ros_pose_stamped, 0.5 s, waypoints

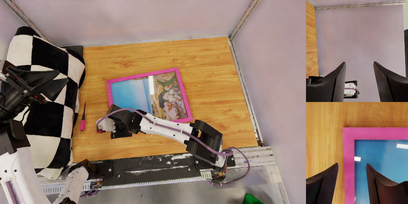R 184 145 59, -7 57 -82, 99 11 -1, 45. L 290 248 450, 74 -67 -2, -1 -4 100, 44. Camera 59 -8 844, 32 -2 -95, -8 -100 -1
right_pose: {position: {x: 0.1844, y: 0.1448, z: 0.0593}, orientation: {x: -0.635, y: -0.710, z: -0.199, w: 0.228}}
right_gripper: {position: 0.0448}
left_pose: {position: {x: 0.2895, y: 0.2478, z: 0.4501}, orientation: {x: 0.657, y: 0.280, z: 0.297, w: 0.634}}
left_gripper: {position: 0.0439}

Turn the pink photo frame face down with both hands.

right_pose: {position: {x: 0.1761, y: 0.1438, z: 0.0358}, orientation: {x: -0.636, y: -0.711, z: -0.198, w: 0.227}}
right_gripper: {position: 0.0440}
left_pose: {position: {x: 0.2904, y: 0.2483, z: 0.4477}, orientation: {x: 0.657, y: 0.283, z: 0.295, w: 0.634}}
left_gripper: {position: 0.0444}
